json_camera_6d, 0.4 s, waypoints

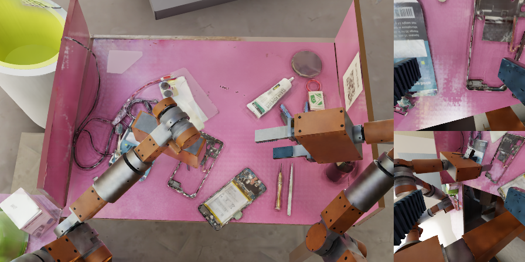R 146 27 963, -88 13 46, 47 37 80, 88. L -60 61 1182, 0 36 93, 90 40 -16, 88. Camera 1166, 0 -38 -92
{"right": {"position": [0.146, 0.027, 0.963], "rotation": [0.067, -0.921, 0.383, 0.469, 0.368, 0.803], "gripper": 0.088}, "left": {"position": [-0.060, 0.061, 1.182], "rotation": [0.432, -0.841, 0.326, 0.902, 0.403, -0.156], "gripper": 0.088}}

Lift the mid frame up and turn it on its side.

{"right": {"position": [0.146, 0.028, 0.964], "rotation": [0.066, -0.921, 0.384, 0.470, 0.368, 0.802], "gripper": 0.088}, "left": {"position": [-0.052, 0.076, 1.188], "rotation": [0.472, -0.817, 0.332, 0.882, 0.437, -0.178], "gripper": 0.088}}
